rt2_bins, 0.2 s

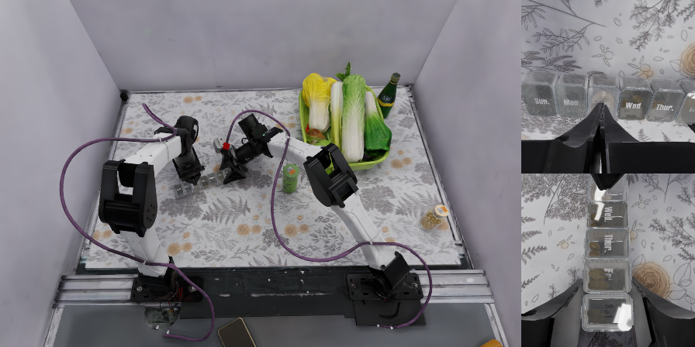R 360 162 21, -34 85 -41, 93 36 -2, 40. L 332 254 39, 20 9 -98, 41 -91 0, 0. Camera -188 20 950, 51 2 -86, -1 -100 -2

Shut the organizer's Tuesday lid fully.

0 128 128 128 128 128 128 255 128 128 129 128 129 129 255
